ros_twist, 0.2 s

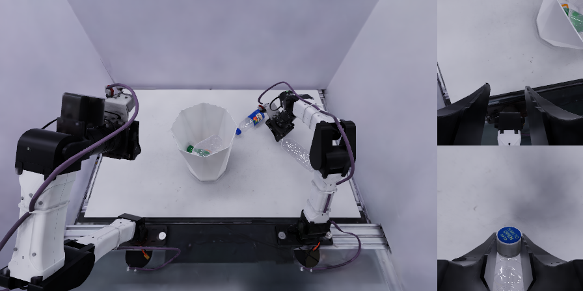R 411 -267 58, 17 13 -98, 67 -75 2, 29. L 192 261 344, 63 -13 -77, -21 -98 -1, 47. Camera -111 9 854, 51 0 -86, 0 -100 0

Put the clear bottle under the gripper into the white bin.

right_twist: {linear: {x: 0.007, y: 0.006, z: 0.053}, angular: {x: 0.06, y: -0.13, z: -0.07}}
right_gripper: {position: 0.000}
left_twist: {linear: {x: 0.000, y: 0.000, z: 0.000}, angular: {x: 0.00, y: 0.00, z: 0.00}}
left_gripper: {position: 0.047}
